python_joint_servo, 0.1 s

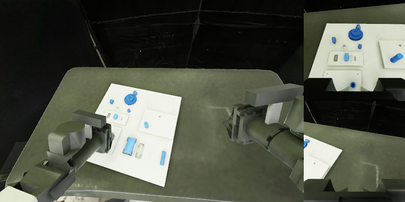R joints -3 67 53 -24 -10 -8, 332 -248 160, 78 12 -62, 16 -99 1, 30. L joints -14 76 36 -1 0 0, 325 166 55, 72 -19 -66, -25 -97 1, 26. Camera 189 -28 543, 51 5 -86, 1 -100 -5
right.servo_j([-0.060, 1.178, 0.917, -0.420, -0.168, -0.143])
right.gripper.move(0.030)
left.servo_j([-0.252, 1.328, 0.620, -0.014, 0.006, -0.001])
left.gripper.move(0.026)

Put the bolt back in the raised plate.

left.servo_j([-0.238, 1.320, 0.552, 0.131, 0.011, 0.000])
left.gripper.move(0.027)
